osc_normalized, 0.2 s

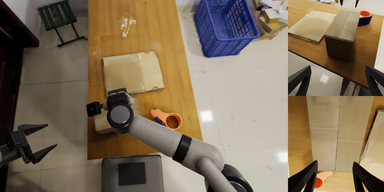R 436 5 197, 1 1 -100, 98 19 1, 49. L 349 261 215, 43 -80 -42, -88 -47 0, 79. Base. Camera 274 -46 848, 31 -6 -95, -6 -100 4

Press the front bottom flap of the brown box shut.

[-0.009, -0.176, 0.015, 0.009, 0.018, -0.026, -0.15, 0.000, 0.000, 0.000, 0.000, 0.000, 0.000, -0.79, 0.000, 0.000, 0.000]
